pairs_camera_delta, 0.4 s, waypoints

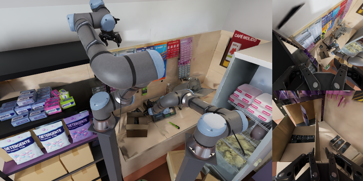R 97 276 1663, -68 60 43, 1 -58 82, 44. L -165 -321 1004, 14 46 88, 96 16 -24, 88. Camera 748, 0 -80 -60

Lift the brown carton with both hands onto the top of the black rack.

R: position x=+2 y=+1 z=+1 rotation rx=-0.6 ry=-0.4 rz=+0.3 grip=-40
